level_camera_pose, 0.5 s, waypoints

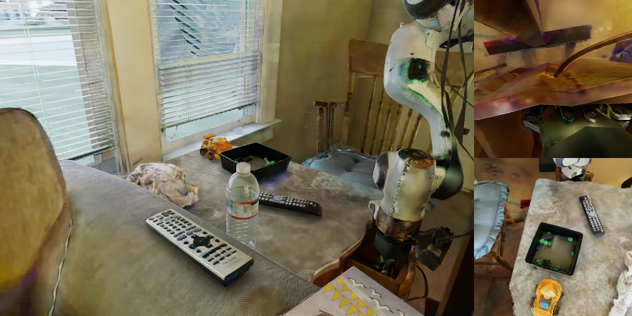R 359 595 603, -1 100 -1, -67 -2 -74, 29. Camera 449, 1 40 92, 100 -2 0
R590649401499600499433498426029

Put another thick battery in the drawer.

R588605403499600499433498426030
